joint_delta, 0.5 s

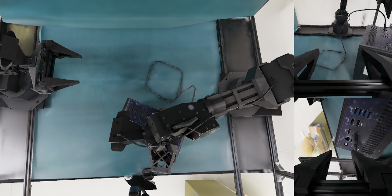R joints 22 19 -33 17 109 30, -213 -94 284, -21 -17 -96, 98 -11 -19, 32. L joints -1 -54 68 -2 -10 0, -1 173 290, 0 -100 -6, -100 -1 5, 73. Camera -179 -17 815, 18 -4 -98, 2 -100 4

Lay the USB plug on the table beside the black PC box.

R476608372527618593499
